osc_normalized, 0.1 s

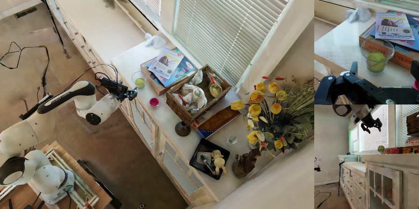R 632 -45 178, 85 25 -47, 29 -96 0, 87. Camera 239 -595 1245, 34 29 -89, 66 -75 0

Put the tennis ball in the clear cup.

[0.000, 0.000, 0.000, 0.000, 0.000, 0.000, -0.99]
